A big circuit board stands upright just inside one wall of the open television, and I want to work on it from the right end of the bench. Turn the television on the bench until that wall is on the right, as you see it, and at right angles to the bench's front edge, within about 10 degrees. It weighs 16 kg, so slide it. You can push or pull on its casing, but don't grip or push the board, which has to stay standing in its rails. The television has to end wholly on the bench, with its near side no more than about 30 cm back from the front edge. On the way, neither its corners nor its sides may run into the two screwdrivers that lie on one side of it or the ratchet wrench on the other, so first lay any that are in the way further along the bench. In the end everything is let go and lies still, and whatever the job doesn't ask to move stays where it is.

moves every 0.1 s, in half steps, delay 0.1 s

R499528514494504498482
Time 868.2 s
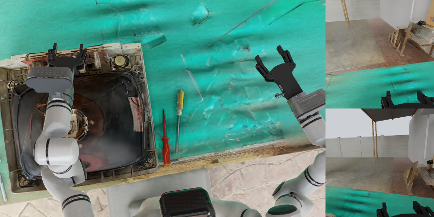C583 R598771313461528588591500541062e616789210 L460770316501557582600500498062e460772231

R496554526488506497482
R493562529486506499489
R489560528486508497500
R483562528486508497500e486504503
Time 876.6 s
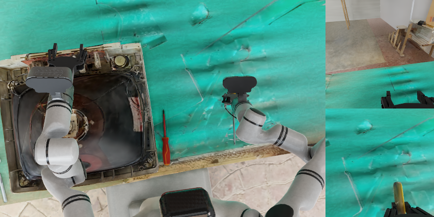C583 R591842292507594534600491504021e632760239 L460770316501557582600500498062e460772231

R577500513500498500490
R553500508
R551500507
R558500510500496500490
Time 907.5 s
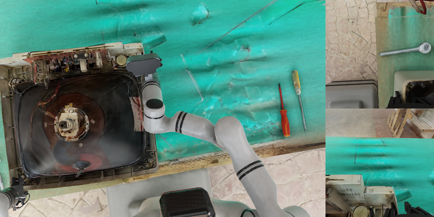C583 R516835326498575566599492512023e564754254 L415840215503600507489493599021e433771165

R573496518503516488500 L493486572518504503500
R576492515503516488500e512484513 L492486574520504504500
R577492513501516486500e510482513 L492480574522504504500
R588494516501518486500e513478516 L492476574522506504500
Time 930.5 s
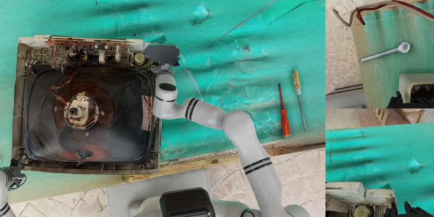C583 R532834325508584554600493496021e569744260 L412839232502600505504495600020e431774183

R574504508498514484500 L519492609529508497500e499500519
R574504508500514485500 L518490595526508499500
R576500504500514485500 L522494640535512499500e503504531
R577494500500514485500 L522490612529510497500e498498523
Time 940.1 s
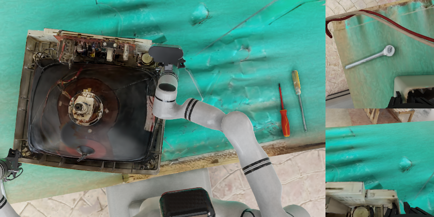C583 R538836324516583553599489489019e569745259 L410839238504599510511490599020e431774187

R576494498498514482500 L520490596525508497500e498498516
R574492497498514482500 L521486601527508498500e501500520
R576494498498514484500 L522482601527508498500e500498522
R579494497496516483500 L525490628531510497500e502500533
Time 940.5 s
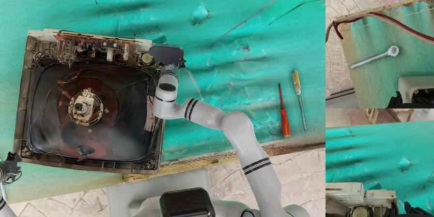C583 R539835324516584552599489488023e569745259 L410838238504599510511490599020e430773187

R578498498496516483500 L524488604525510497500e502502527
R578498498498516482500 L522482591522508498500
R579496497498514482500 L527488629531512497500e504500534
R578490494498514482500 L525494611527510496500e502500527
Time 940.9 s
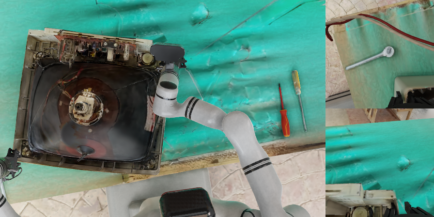C583 R539835324516584551599489487023e569745259 L410838239504599509512490599019e430773188

R580492493498514482500 L530490611527512496500e506502528
R581494496497514481500 L526486596525510497500
R590496495497516480500e512502503 L534492638532514495500e505504541
R586498495497516481500 L528488597523510496500e500498522
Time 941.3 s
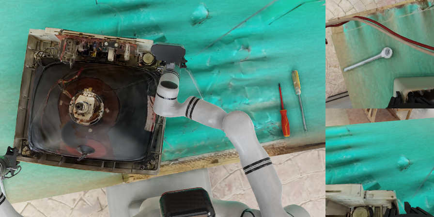C583 R540835324516585550598489487023e569745260 L409838236504600507511492599020e430773189

R583498496497516481500 L536492637532514495500e504500538
R584496494497516481500 L535488613528512494500e506502528
R582494494498516482500 L532484599526510495500
R583492492497516481500 L540490638533514494500e507502537
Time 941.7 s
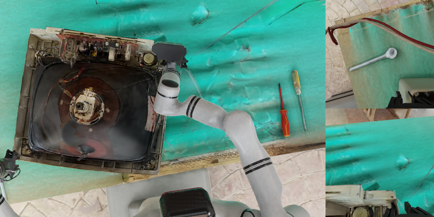C583 R540835324516585549598490485023e570745260 L409838239503600508513491599019e430772189

R585492493497514480500 L537496620528512494500e505502530
R585490491497516480500 L539492619530512495500e507504531
R587494493497516481500 L541488619531512493500e507504531
R588498494495516481500 L536486605526512495500
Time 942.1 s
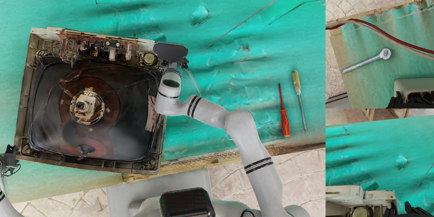C583 R541835323517586549598490485024e570744260 L408838237503600507512493599021e430772190

R588500496497514480490 L544494644533516494500e509504542
R500500500500500500490 L500500500500500500500
R500500500500500500504 L500500500500500500500
R506500500 L498498488
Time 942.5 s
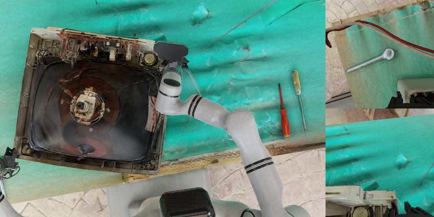C583 R540835323516586548598490485020e571745260 L408837239503600507514492599018e430772190

R508500501 L497500486
R506500500
R504498500
R504498500
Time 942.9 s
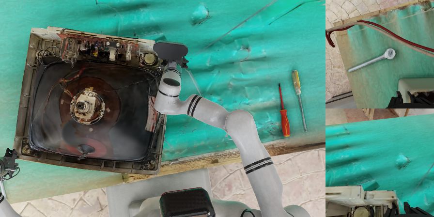C583 R540835323516586548598490485019e570745260 L408837237503600506513493599018e430772190

R504498500
R504498500
R494498500500500500500 L506504507503500499500
R483502500499498502500 L514510514505500498500
R483504500 L521514513507500498500
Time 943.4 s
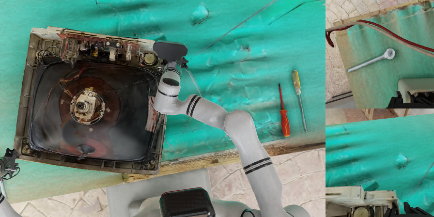C583 R540835324517586548598489484018e569745260 L409838238503600508513492599018e430773189

R486506499 L519516505508500497500
R487506499505494498500 L520518499506498496500
R488506502511490494500 L522518500506500496500
R510504497506494491500 L517510522510502497500
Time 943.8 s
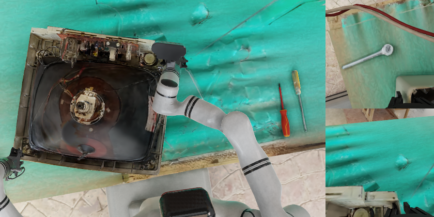C583 R540836324518584552598487486018e568746259 L412841239505599512512488598018e433775187

R535504499501502492500 L511500543512502498500
R547504501499508491500 L509496549511504500500
R559502502500510489500 L510490556515504500500
R563500499501512487500 L510486558517504500500
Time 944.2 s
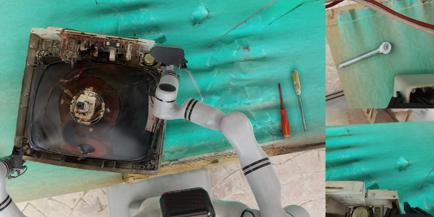C583 R540836324518583553598487487020e569746259 L413842239505599512512488599018e433776187

R565498498499512487500 L514488574522504500500e504504512
R564494495499510487500 L514488562518504498500
R562492494499510487500 L513482559518506498500
R563496497498512484500 L513482559518506498500
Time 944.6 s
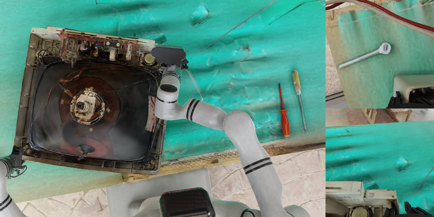C583 R541836324517583553598487487024e570746260 L413842241504599513512487598021e433776188

R563496497498512484500 L513484559518506498500
R565498498499512487500 L514486562518506498500
R566498496497512486500 L516490564518506498500
R567502499497514486500 L516488564518506498500
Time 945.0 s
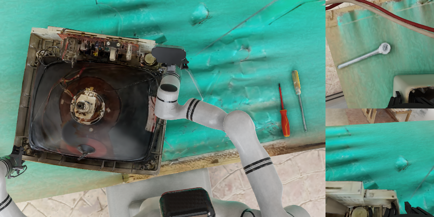C583 R541836323518584552598487488024e570746260 L413842241504599513512487598022e433776188

R568500497497514486500 L516482564518506498500
R569496495497514486500 L519486576520508497500e501500520
R578496492498514484500e515500506 L518488569519508497500
R574498493497514486500 L518484569519508497500
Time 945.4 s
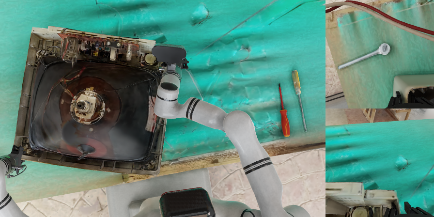C583 R541836323517584551598488486023e570745260 L412841241504599512513488598021e433776189

R575500495496514483500 L518482569520506497500
R576500493496514483500 L518478569520506497500
R576500493496514483500 L518474569520506497500
R576498491496514483500 L519474572520508497500
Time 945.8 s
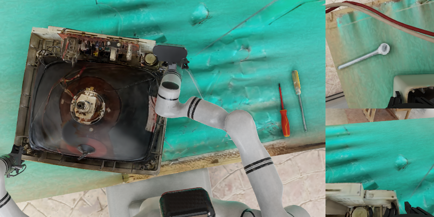C583 R541836323517585550598488486023e571745260 L413841241505599512513488598023e433775189

R577496490496516483500 L519478572520508499500
R574500493498514484500 L519484568520508499500
R569502495497514486500 L516490564518506498500
R579502490496514483500e514504503 L517488565518506498500
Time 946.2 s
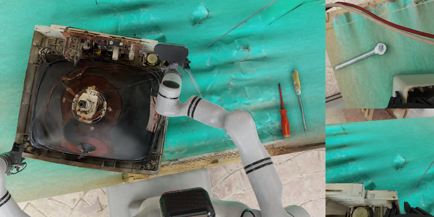C583 R543836323519585549598487485020e571745260 L413840243505599512515487598023e433775190

R575502491495514485500 L517482567518506498500
R573498490495514485500 L517476567519506497500
R575498489496514483500 L517472567520508497500
R573498488496514483500 L517472567520508497500
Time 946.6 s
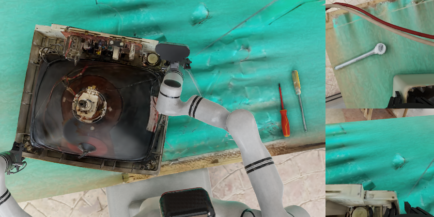C583 R544836323519585548598487484022e571745260 L413840243505599512515488598021e432775191

R573502490496514483500 L520474575522508498500e500498515
R575502489495514485500 L520478570520508499500
R576500487495514485500 L527470595525512497500e500496522
R576498487496514483500 L526472586523510496500e499496519
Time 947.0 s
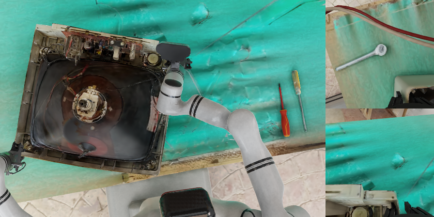C583 R544836323518586548598488484024e572745260 L412840243505599512515488598019e433775191

R576502487494516483490 L528474588523510496500e500498522
R578502488494516483493 L526482577520510497500
R577498485494514483494 L538476610527514496500e503498529
R578496483494514483494 L529486578519510497500
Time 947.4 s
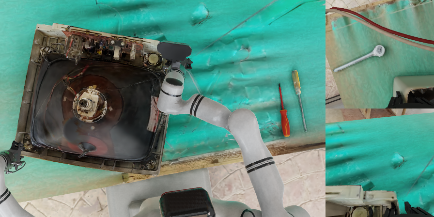C583 R544836323519586547598488483021e572745260 L411841241504599510515490598019e433775192

R588498483495516481500e517500505 L541482613527514496500e503498531
R583500485494516483500 L532490582519510495500e500498515
R581498485495514481495 L544490616528514494500e503498529
R582498483495514481505 L538486595524510494500e505500521
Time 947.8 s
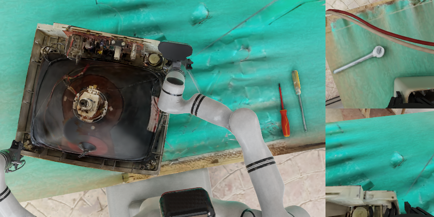C583 R545836322518587546598489482023e573745261 L411841244503599511517488598019e433775193

R584500484495516481500 L544486597524512492500e506500524
R585504486493516480500 L540486584522512494500
R586502484493516480500 L553492622529516492500e508502533
R583498481495516481500 L542492585520510493500e502498518
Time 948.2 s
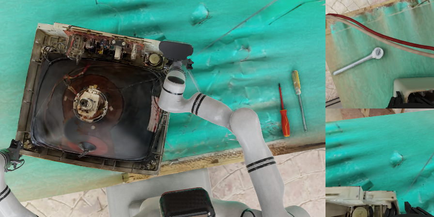C583 R545836322518587545598489482023e573745261 L410840242502600509516491598020e433775193

R583494479495516481500 L557496623530516490500e507502531
R585498480493514480500 L551492600525512491500e506502522
R586500482493514480500 L547490587521510491500
R593504481492514477500e512504503 L557492613528514489500e509504525
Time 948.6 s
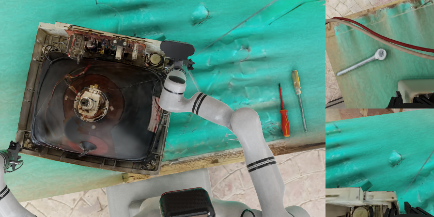C583 R546836322518588545597489480022e573745261 L410841246502599510518490598019e432774194

R586502482493514480500 L555492599526512489500e504500517
R586502482493516480500 L550490586523510490500
R587502481493516480500 L563486619530514488500e508504524
R587500481493516480500 L551484584521512489500e500496515
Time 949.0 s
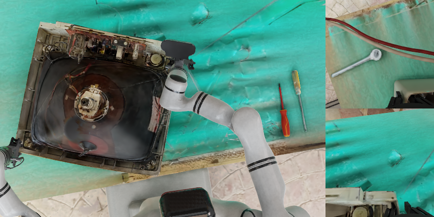C583 R546836322519588544597489480023e574744261 L409840243502600508518492598019e433774196

R586498478493516480500 L563488624530514488500e505500526
R588502479493516480500 L547486587523510492500
R590504479493516480500 L564488626532516489500e509502527
R588502479493516480500 L551490589523512490500e501496513
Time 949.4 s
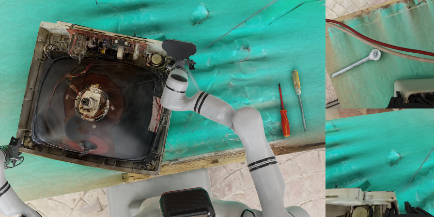C583 R547836322519588543597490479020e574744261 L409840244502600507519492598020e433774196

R599508477491516479500e514506501 L566492627532516489500e505500526
R591506478491516479500 L551486589523512490500
R589504475491516479500 L565490629532516489500e508502529
R589502475491516479500 L552490591523512490500e501496513
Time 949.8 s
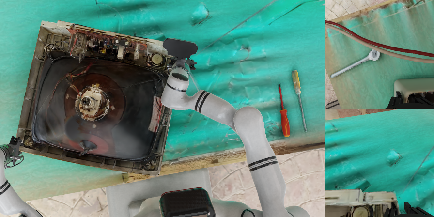C583 R547836322518589542597490478020e575744261 L409840244502600507519493598020e433774197

R596502474492516477500e514504503 L565492629532514489500e506500524
R589502475491514479500 L550486591523510490500
R588500474492514477500 L565492629533514487500e509502525
R588500474492514477500 L560490603528512489500e503498514
